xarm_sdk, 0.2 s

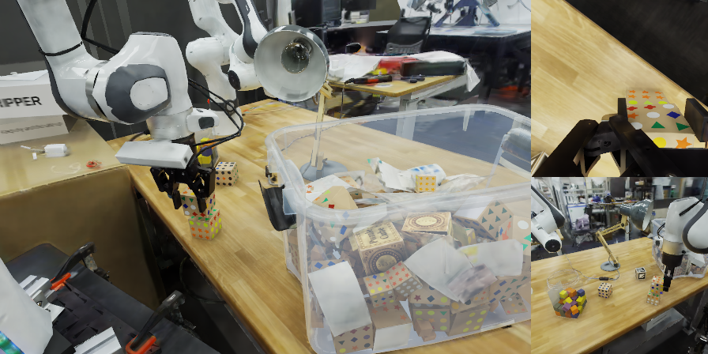R 376 9 112, 0 0 -100, -26 97 0, 57. Camera -10 -472 490, 72 51 -48, 54 -84 -7
arm.set_servo_cartesian([376.3, 8.7, 111.6, -179.8, -0.1, -164.9])
arm.set_gripper_position(546)

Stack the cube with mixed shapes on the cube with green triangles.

arm.set_servo_cartesian([385.4, 14.6, 101.1, -180.4, 0.3, -165.4])
arm.set_gripper_position(165)
